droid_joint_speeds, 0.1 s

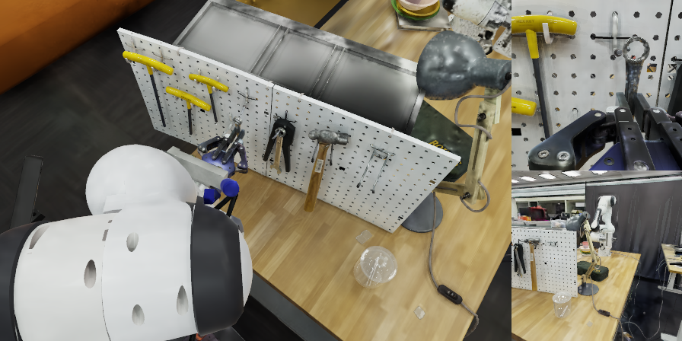R joints 43 15 6 -147 -148 105 -12, 481 370 290, 95 31 0, 31 -95 0, 12. Camera 136 -16 1057, 35 33 -88, 70 -72 1

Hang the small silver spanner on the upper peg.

[-0.03, 0.11, -0.04, 0.19, -0.06, 0.07, -0.04, 1.00]
